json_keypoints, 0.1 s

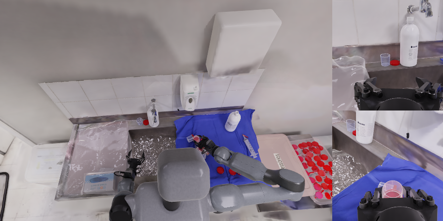R 469 -224 459, 70 36 -62, 61 -76 24, 45. L 407 210 453, 94 -16 -29, -17 -99 0, 89. Camera -118 7 1710, 56 -2 -83, -7 -100 -2
{"right": {"points": [385.9, -266.5, 533.6, 449.7, -199.3, 450.8, 488.8, -248.2, 466.4]}, "left": {"points": [294.1, 229.0, 487.8, 398.3, 156.0, 453.0, 416.5, 263.9, 453.3]}}

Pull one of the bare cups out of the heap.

{"right": {"points": [406.4, -305.1, 547.1, 467.7, -244.7, 457.9, 510.1, -280.7, 483.8]}}
